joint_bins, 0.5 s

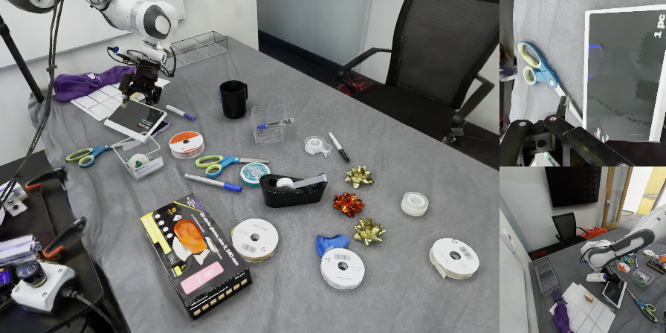R joints 13 59 18 -76 -9 90 102, 463 253 48, -64 -23 -73, 69 24 -69, 87. Camera 265 -724 608, 40 62 -67, 81 -58 -5

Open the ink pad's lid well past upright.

122 94 131 87 132 142 129 254
